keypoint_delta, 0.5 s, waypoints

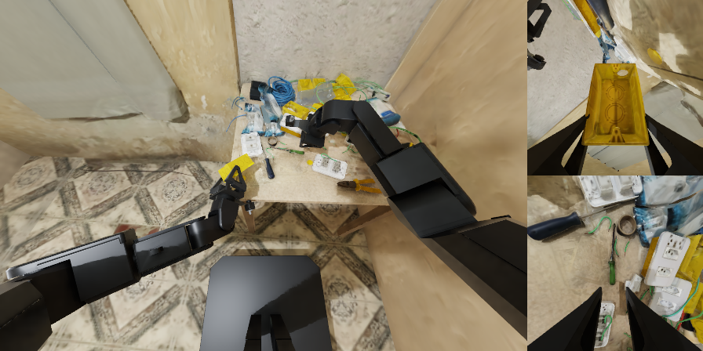R 149 460 415, -24 92 30, 19 -26 95, 34. L -100 466 283, 8 1 100, -66 75 4, 63. Base. Camera 552, 1 86 50, 100 -1 0

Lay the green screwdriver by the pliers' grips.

R498501500499501495501499504 L498500503525469498473531501 B500500500
